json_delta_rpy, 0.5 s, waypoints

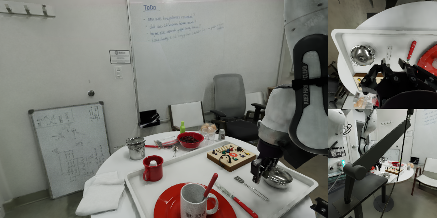R 397 -35 78, 14 -1 -99, -1 100 -1, 49. Camera 119 489 480, 86 -44 -26, -47 -88 -4

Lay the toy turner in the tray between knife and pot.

{"arm": {"position": {"x": 25.5, "y": 7.8, "z": 131.4}, "rotation": {"roll": 0.4, "pitch": 7.0, "yaw": 0.3}, "grip": 1.00}}
